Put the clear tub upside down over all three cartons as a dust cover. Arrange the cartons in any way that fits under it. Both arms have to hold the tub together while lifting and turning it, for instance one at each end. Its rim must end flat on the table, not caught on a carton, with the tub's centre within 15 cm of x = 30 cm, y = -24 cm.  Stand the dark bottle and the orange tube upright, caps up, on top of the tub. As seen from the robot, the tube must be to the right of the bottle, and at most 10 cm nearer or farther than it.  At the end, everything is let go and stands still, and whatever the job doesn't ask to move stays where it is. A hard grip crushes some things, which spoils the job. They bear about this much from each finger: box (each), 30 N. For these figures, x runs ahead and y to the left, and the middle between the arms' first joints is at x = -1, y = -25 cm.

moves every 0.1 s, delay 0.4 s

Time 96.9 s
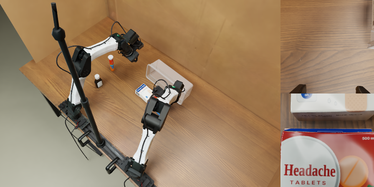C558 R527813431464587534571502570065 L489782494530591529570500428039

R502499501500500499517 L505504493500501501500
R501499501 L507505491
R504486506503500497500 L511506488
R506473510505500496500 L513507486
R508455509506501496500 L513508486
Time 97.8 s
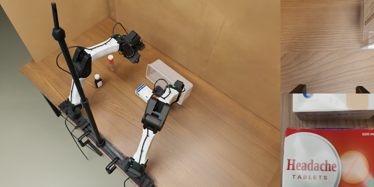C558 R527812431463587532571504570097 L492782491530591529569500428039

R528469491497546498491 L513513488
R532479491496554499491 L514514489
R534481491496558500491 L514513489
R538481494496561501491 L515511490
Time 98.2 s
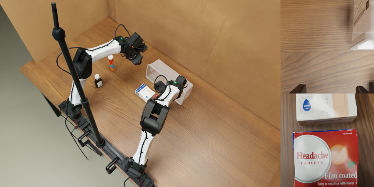C558 R530799431468587537578502563091 L496782488531591529569500428039

R542481497497562501491 L515509490
R543482496497563500491 L513507493
R546477497499564498491 L512505495
R541480495499558498491 L508503498501499499500
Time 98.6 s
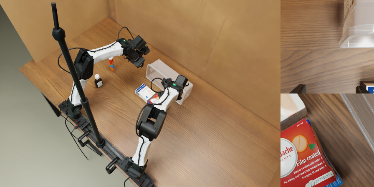C558 R540794430490589545598501520077 L499784484530591528569500428040

R536488493499551499491 L506503500
R524492492500537498491 L504503500
R515492493501525497491 L503504499
R509491495501515497491 L503504499
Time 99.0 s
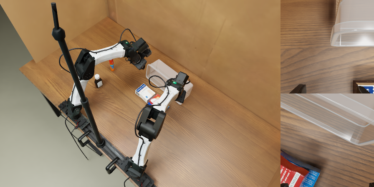C558 R551790428514591538593502462063 L501785482529591528569500428040

R507490498501509497494 L503504499
R506490500501506496500 L503504499
R505490502502504496500 L503504499
R505490502502504496500 L502504499
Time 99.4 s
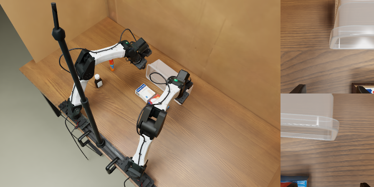C558 R556789425524593529575501434049 L502784482530591528569499428040

R505491502502503496500 L502504499
R504491502502503497500 L501504500
R503491502502501497500 L501502500
R501492502
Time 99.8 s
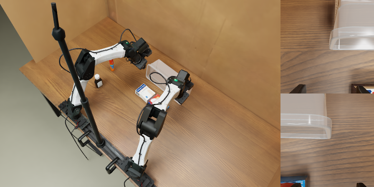C558 R557789425525593528572501431045 L502784482530591529570500428040

R500494502
R499494501
R498494501
R498495501
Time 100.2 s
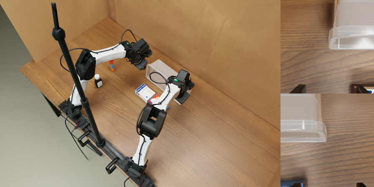C558 R558789425528592527570500429045 L502786482529591529570500428040

R499495501
R499495500
R499496500
R499498500
hold
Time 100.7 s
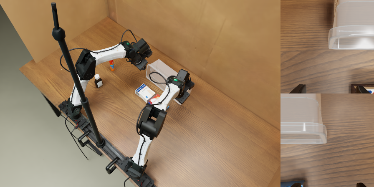C558 R558788425529592528570499429045 L502786482529591529570500428040

hold
hold
R499511498498500502500 L499510500499499502500
R499521496496500503500 L497520499498499504500
